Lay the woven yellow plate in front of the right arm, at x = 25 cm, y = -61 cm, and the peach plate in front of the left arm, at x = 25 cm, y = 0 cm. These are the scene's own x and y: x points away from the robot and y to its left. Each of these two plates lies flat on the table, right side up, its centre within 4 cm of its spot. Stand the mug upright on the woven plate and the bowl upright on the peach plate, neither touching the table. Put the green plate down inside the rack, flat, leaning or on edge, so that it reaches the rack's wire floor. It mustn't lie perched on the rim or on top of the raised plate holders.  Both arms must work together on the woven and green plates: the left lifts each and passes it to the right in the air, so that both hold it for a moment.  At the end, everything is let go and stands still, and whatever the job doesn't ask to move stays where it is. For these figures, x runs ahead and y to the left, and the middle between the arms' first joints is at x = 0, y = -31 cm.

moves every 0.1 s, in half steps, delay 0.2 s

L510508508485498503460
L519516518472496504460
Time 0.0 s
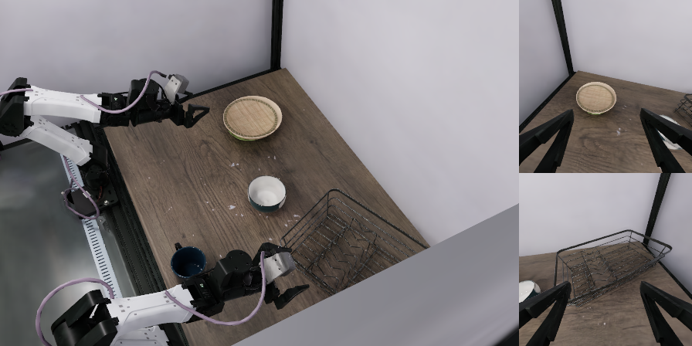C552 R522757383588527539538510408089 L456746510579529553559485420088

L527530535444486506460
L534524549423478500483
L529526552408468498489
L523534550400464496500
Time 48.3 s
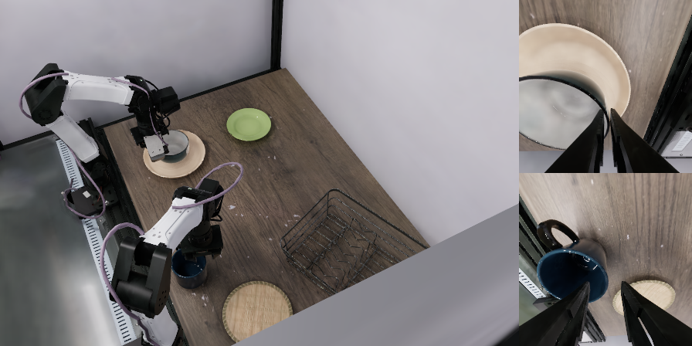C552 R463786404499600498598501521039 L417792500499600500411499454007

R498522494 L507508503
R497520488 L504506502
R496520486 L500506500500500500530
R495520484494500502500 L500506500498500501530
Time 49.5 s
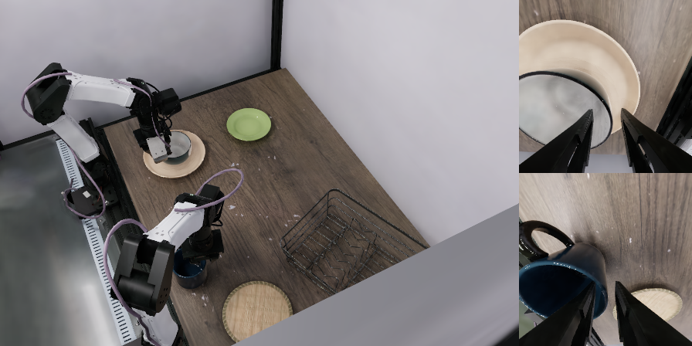C552 R463790404499600499598501521007 L419794501502600501412502453036

R499500498500500500494 L496500498
R500500500500500500494
L507464503502502496500
L514428507505502492500
L515388509506502491500
L518356512507502488500
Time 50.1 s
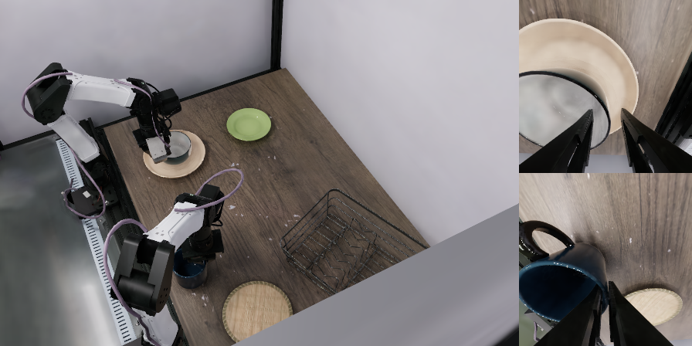C552 R463790404499600499598501521007 L418793501500600499412500453036

R505460504503502498494 L512366504509502492500
R508418509509502496494 L501390494509500496500
R532392501509510496494 L529452500520494494510
R557372492511520495494 L561498513534488490510
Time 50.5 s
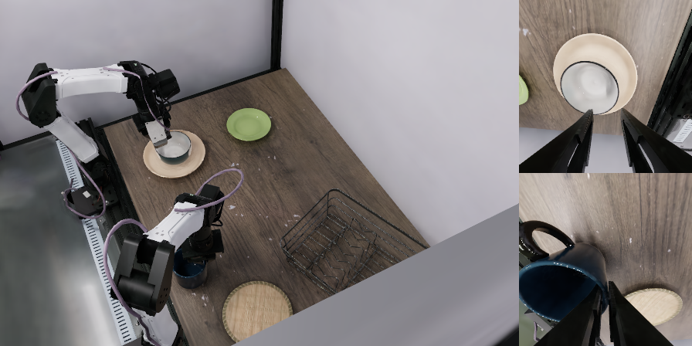C552 R463789403499600498598501521007 L422774503507600503412508453036

R597390463511538495494 L634510522551476457506
R629418430507552496494 L696508532563462425500
R640442399502560496494 L734488529564448396500
R639448388502560496494 L758462525561438377500
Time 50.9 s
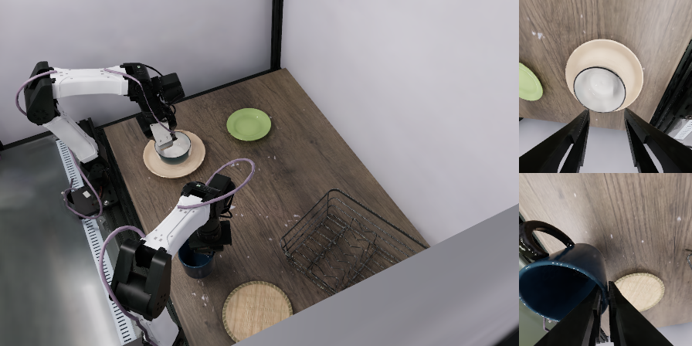C552 R475777401501600502600499504007 L432777501513598518414520453045

R628446381506558494494 L754452530554428374500
R619442375506558491494 L744448534549420375500
R598446379507552488494 L682492544551420402500
R582448387506544487494 L629526547552420426500
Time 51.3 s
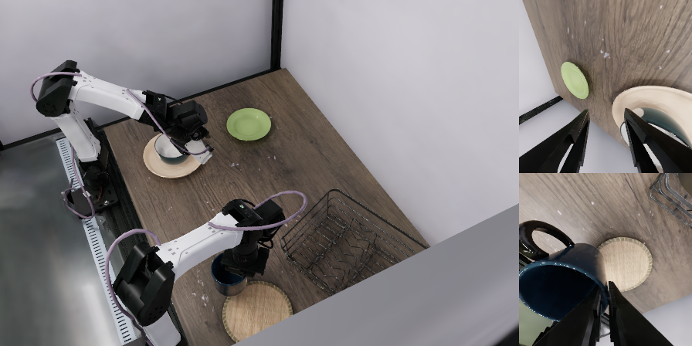C552 R496774382500600500594500467007 L464782501542577547442563449045

R550488419501528494494 L576532558550434448500
R530524447499518503494 L547530565544446462500
R518542476498506504494 L542494564533462466500
R511556491 L552466557523474466500
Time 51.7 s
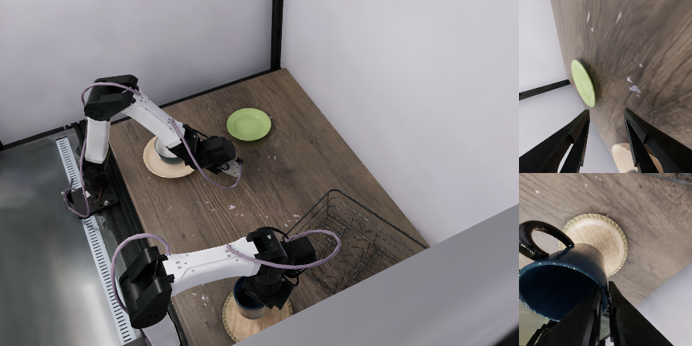C552 R505774366501600500584499446007 L474799507534560573464580452045

R511536495 L547458543514484470500
R514510496 L536458529511488473500
R517490496503500493494 L531458515510492479500
R514488496 L530460509511494481500
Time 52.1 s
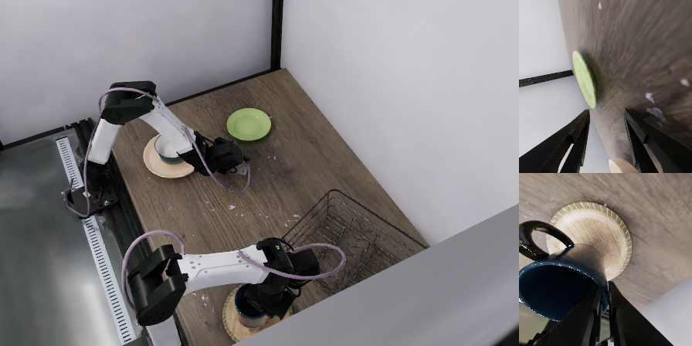C552 R505782366497600499584502445007 L477800513531553579473585454045

R508488495 L527460509510494482500
R508488495 L527460509510494482500
R507488496 L524462508509496485500
R506488498 L518472505507496488500
